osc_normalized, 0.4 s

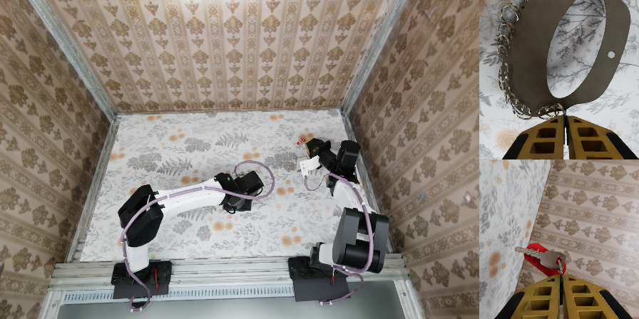R 398 -296 203, 85 45 -27, 16 27 95, 2. L 218 -41 74, 22 -13 -97, -14 -99 10, 2. Camera -148 -39 973, 53 -1 -85, -3 -100 -1

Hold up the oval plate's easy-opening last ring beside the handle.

[0.000, 0.000, 0.000, 0.000, 0.000, 0.000, 1.00, 0.103, 0.053, 0.174, 0.090, -0.261, -0.290, 1.00]
